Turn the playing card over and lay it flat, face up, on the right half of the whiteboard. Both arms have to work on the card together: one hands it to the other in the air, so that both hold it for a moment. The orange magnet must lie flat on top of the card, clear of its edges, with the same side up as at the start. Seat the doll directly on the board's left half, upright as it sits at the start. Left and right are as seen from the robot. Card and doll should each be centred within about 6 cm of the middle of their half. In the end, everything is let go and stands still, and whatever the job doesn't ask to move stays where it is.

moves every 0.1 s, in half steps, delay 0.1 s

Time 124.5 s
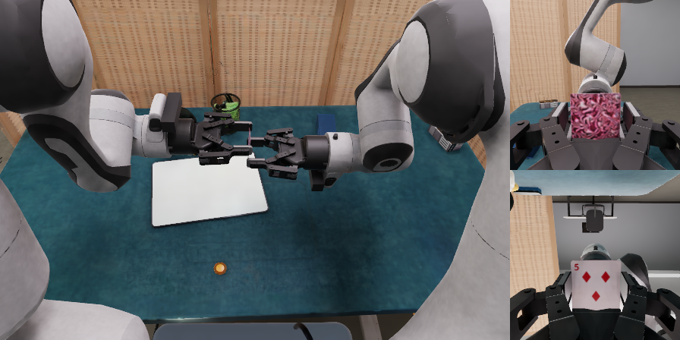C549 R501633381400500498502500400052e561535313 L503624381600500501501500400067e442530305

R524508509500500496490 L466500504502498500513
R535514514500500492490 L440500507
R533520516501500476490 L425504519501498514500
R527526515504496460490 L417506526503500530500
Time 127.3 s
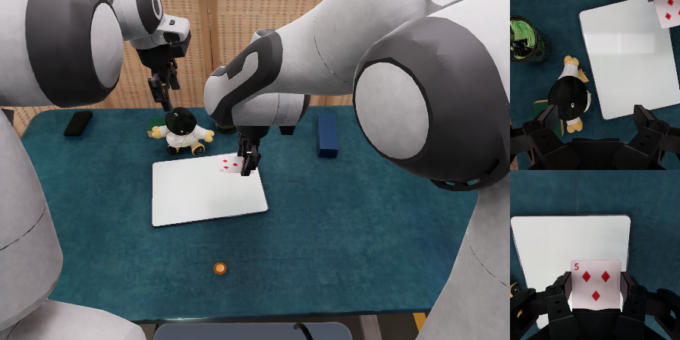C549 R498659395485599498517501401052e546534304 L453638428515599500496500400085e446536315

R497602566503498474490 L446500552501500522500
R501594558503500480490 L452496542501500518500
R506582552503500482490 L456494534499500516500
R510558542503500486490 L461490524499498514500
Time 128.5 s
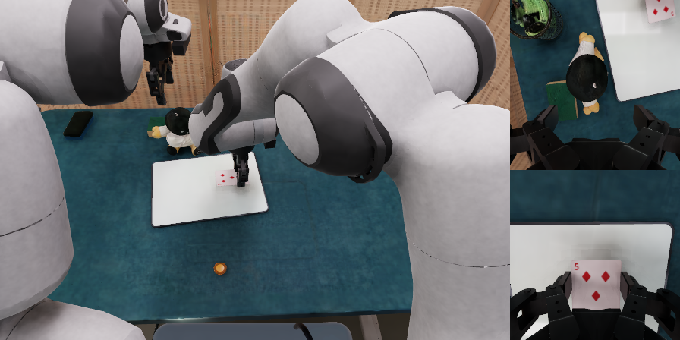C549 R495680403498600499517500402052e533547317 L447640437503600501495501400085e448540322

R507532518 L470488509500498508500
R507530518 L476490507500498506500
R507526518 L486494505
R507526518 L494498504
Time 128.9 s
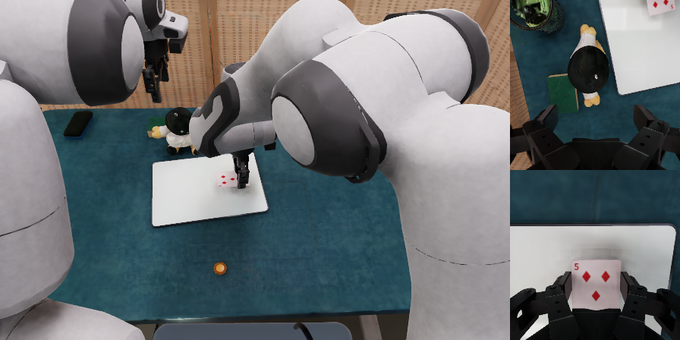C549 R496681403499600499517500402052e533548317 L444639438501600501496501400085e448540323

R507524516
R507524516
R507524516
R507522516
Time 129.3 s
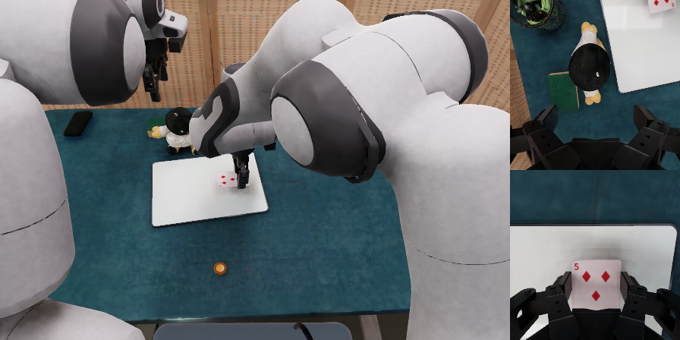C549 R496682404499600500517500402052e532548318 L443639438500600501496501400085e448541323

R507520514
R507516512
R506508510
R502500506
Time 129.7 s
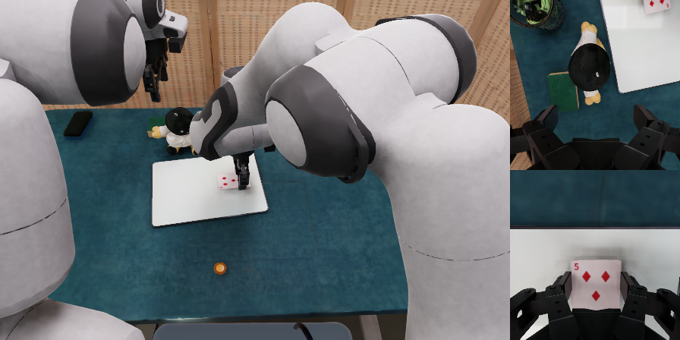C549 R496684405500600500518500402052e531550319 L443639438500600501496501400085e448541323

R500496502
R498494498
R498496494
R500496494
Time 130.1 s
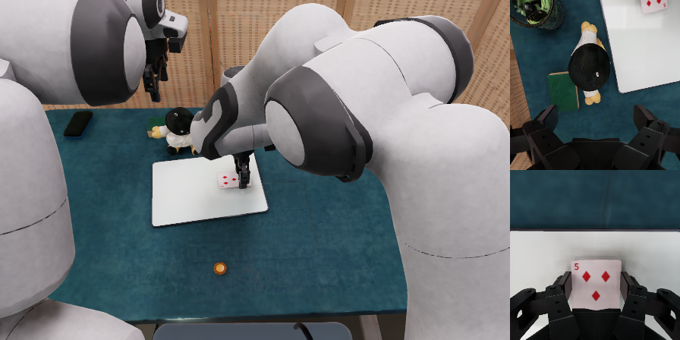C549 R496685406500600500518500402052e531551320 L443639438500600501496501400085e448541323

R500496494
R502496494
R502496496
R502496494
R502496494
R502500494
R502502494
R502506494
R502508494
R502508496
R502508496
R502506498
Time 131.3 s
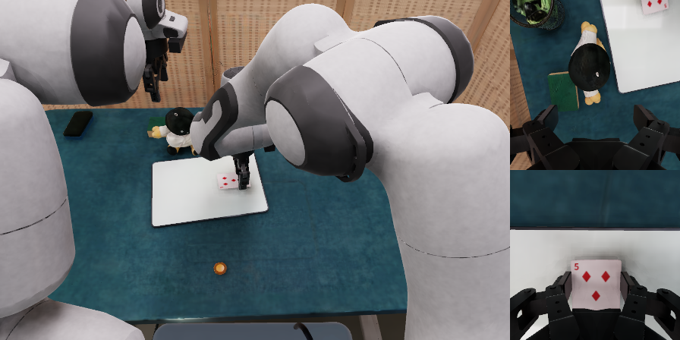C549 R496685406500600500518500402052e531551320 L443639438500600501496501400085e448541323

R502506498
R502506498500502500520
R500504498500502500520
R500502498500500500520
R500498500500500500512
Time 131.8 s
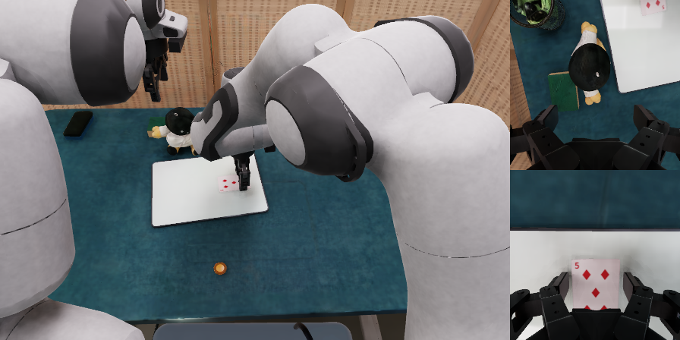C549 R496685406500600500518499402065e532551320 L443639438500600501496501400085e448541323

R498476500
R498452500
R497426482500502500483
R498408462498502500483
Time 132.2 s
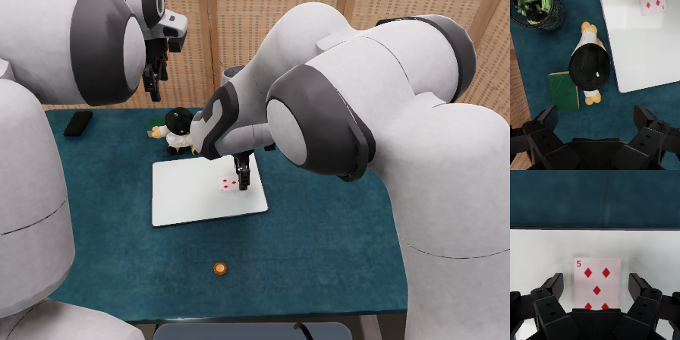C549 R496683406500600500519500402071e532549319 L443638438500600501496501400085e448541323

R497418430498502500487
R494434404
R498458412
R498476406
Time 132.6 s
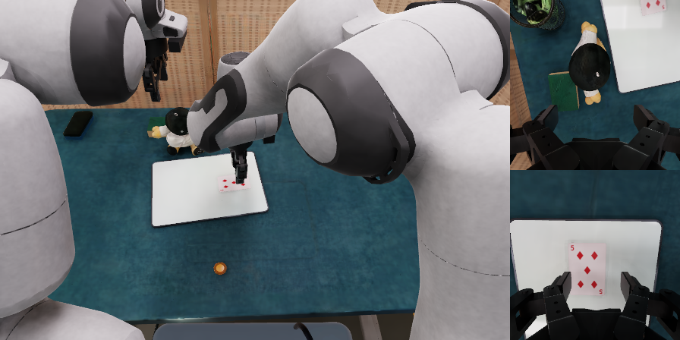C549 R494673400499600501519501402056e536543313 L443638438500600501496501400085e448541323

R500488406
R500494406
R496494402
R493494398
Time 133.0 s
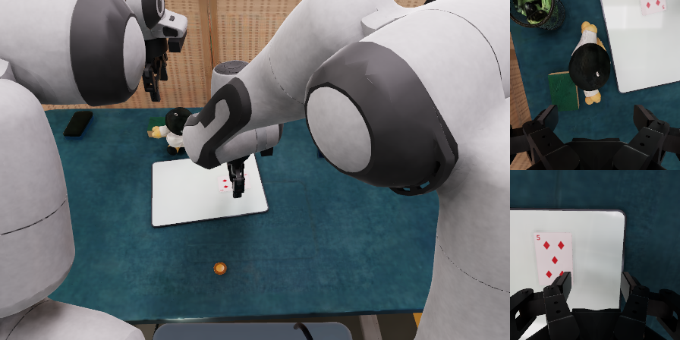C549 R493672387500600499519499402056e539538306 L443638438500600501496501400085e448541323

R490492399
R491492397
R491492397
R492492402
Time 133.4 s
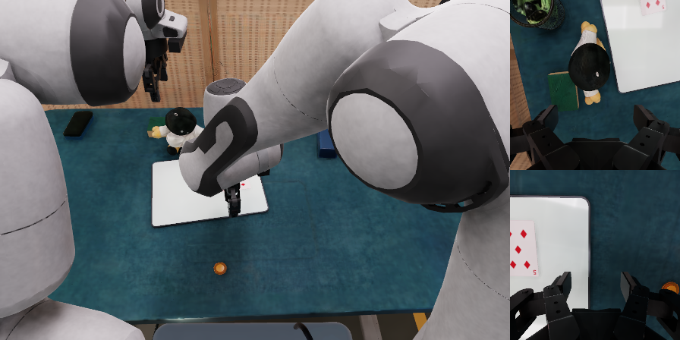C549 R491673373500600499519499402056e541534300 L443639438500600501496501400085e448541323

R492492400
R492492402
R492490406
R495490432
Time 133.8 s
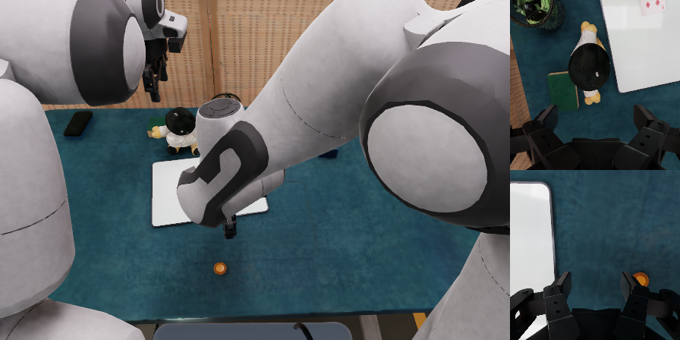C549 R489673358501600499519499402056e544531294 L443639438500600501496501400085e448541323

R497490442
R496490452
R496492454
R494494458
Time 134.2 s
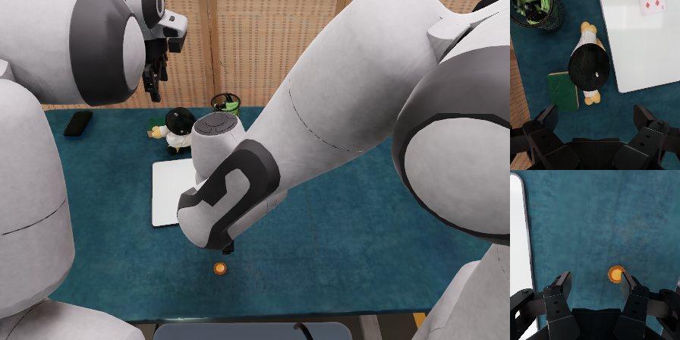C549 R489673350501600499519499402056e546529291 L443639438500600501496501400085e448541323

R494494464
R495494470
R497494474
R497494476
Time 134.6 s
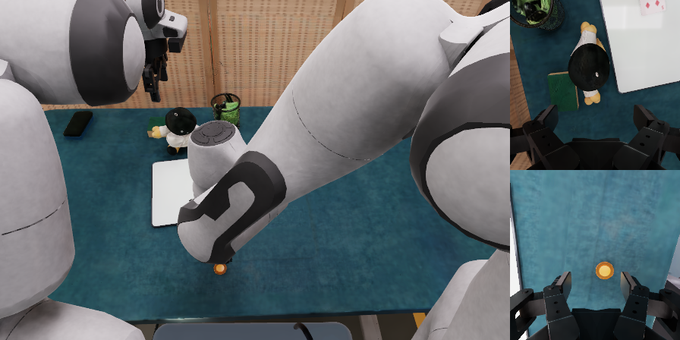C549 R488673345501600499519499402056e548528289 L443639438500600501496501400085e448541323

R497494480
R495492482
R495492482
R495492486
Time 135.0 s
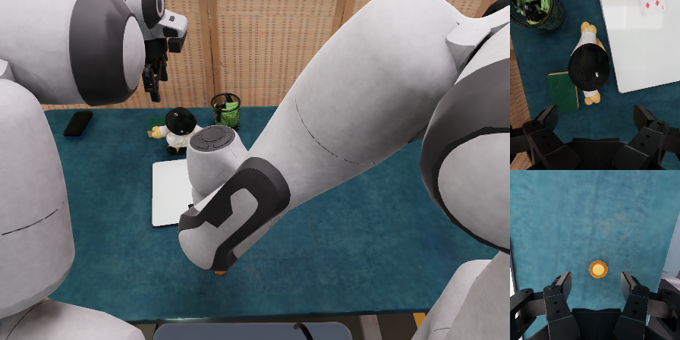C549 R488673342501600499519499402056e548528288 L443639438500600501496501400085e448541323

R496494490
R496494492
R498494494
R496494496
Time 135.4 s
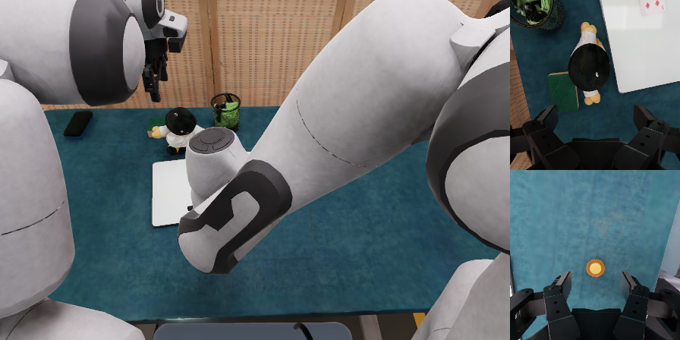C549 R488673341500600499519499402056e549528287 L443639438500600501496501400085e448541323

R496494496
R498494496
R500496498
hold
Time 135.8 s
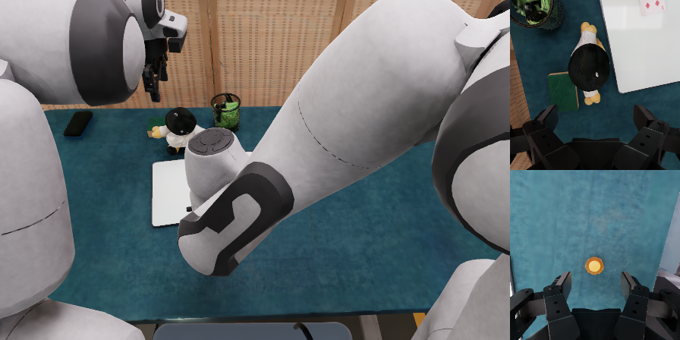C549 R487672340500600500518500402056e549528287 L443639438500600501496501400085e448541323

R502500504
R502500504
hold
hold
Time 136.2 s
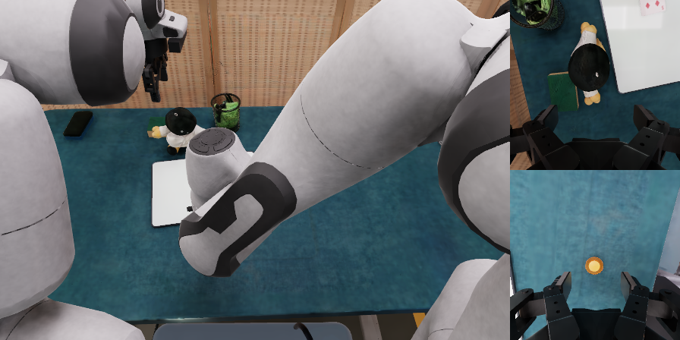C549 R487672340500600500518500402056e550528287 L443639438500600501496501400085e448541323

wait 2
R498518502
R496534502
R496552502
R496562502
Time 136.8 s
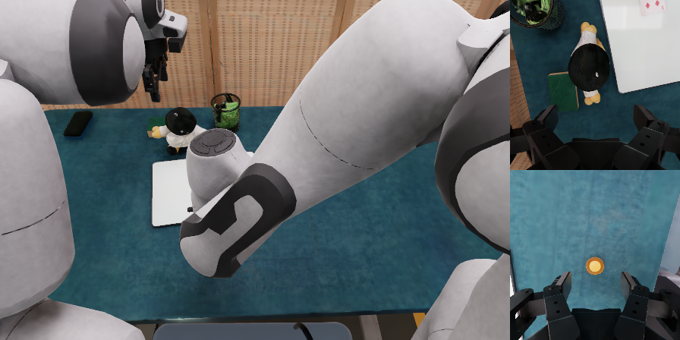C549 R487673341499600501518501402056e549528287 L443639438500600501496501400085e448541323

R494564502
R492552500
R490544500
R488538499
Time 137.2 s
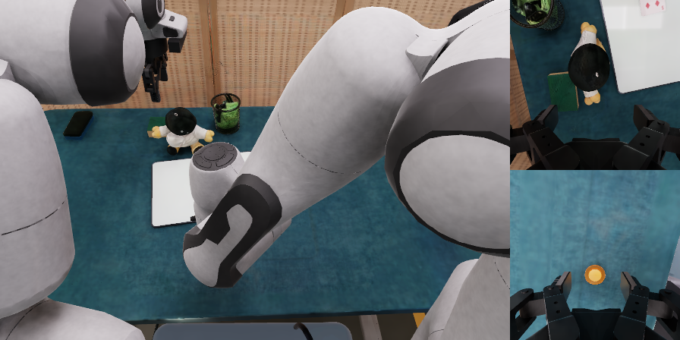C549 R488679341500600501517501401056e544530290 L443639438500600501496501400085e448541323

R486534501
R486532501
R486532503
R486532503
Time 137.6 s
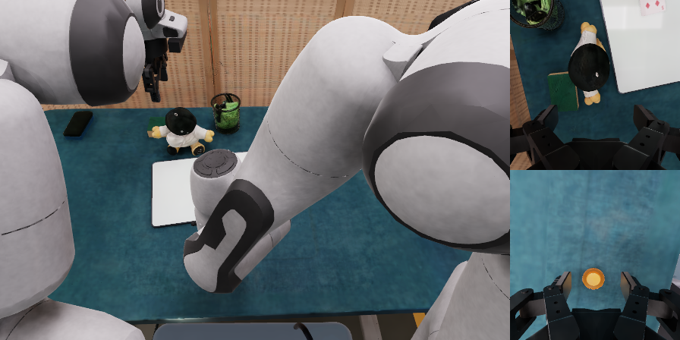C549 R488683340500600501517501401056e541531292 L443639438500600501496501400085e448541323

R488528503
R488526503
R488522505
R488520505
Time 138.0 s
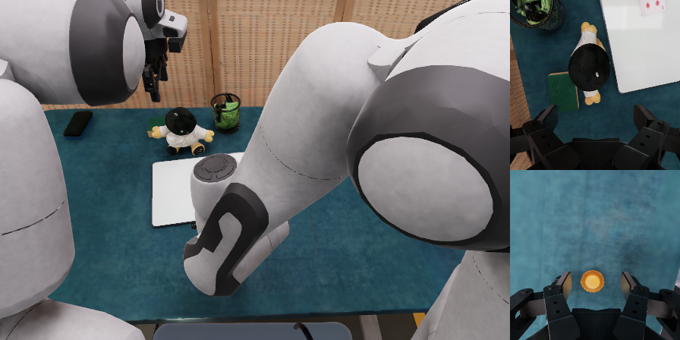C549 R488685340500600501517501401056e539532293 L443639438500600501496501400085e448541323

R488516505
R488516505
R488514505
R488514505
